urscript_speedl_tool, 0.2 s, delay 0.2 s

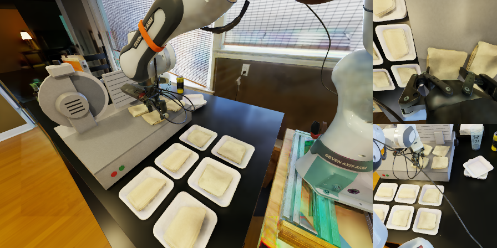R -158 354 550, 2 100 2, -74 0 68, 88. Camera 473, -2 59 80, 100 4 0

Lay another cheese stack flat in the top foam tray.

speedl(in_tool([-0.002, 0.000, 0.000, 0.00, 0.00, 0.00]), a=5)
rq_move(0)
